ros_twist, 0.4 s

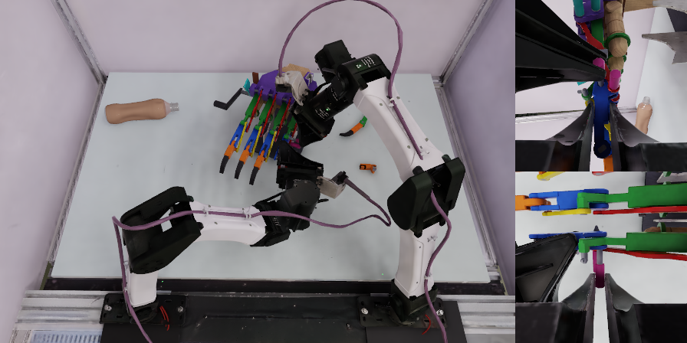R 349 -70 224, 6 58 -81, 91 -36 -19, 9. L 328 -30 214, 99 -10 -6, -6 2 -100, 14. Camera -174 18 958, 51 2 -86, 2 -100 -1

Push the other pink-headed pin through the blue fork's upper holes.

right_twist: {linear: {x: 0.001, y: 0.002, z: 0.001}, angular: {x: 0.00, y: 0.00, z: 0.00}}
right_gripper: {position: 0.000}
left_twist: {linear: {x: 0.000, y: -0.002, z: 0.000}, angular: {x: 0.00, y: 0.00, z: -0.01}}
left_gripper: {position: 0.029}
